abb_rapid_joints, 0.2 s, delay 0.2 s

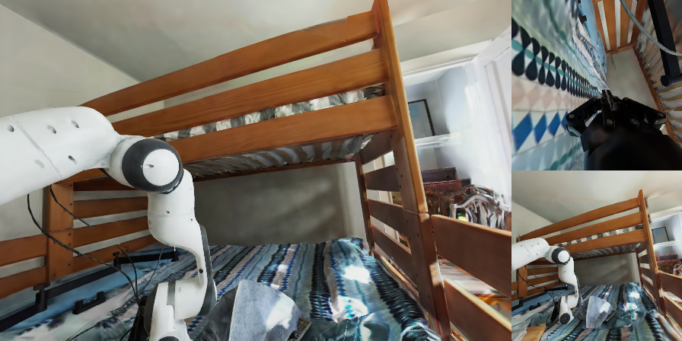R joints 32 60 17 -117 122 117 -76, 585 -221 114, 97 17 -18, 23 -28 93, 8. Camera -276 -405 513, 97 -22 11, -21 -97 -10
MoveAbsJ [32.4,60.0,17.4,-116.6,122.4,116.8,-75.9], vmax, fine, tool0;
g_MoveTo 7.6;

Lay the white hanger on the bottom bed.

MoveAbsJ [32.2,59.7,17.6,-117.0,122.3,116.9,-75.6], vmax, fine, tool0;
g_MoveTo 0.0;
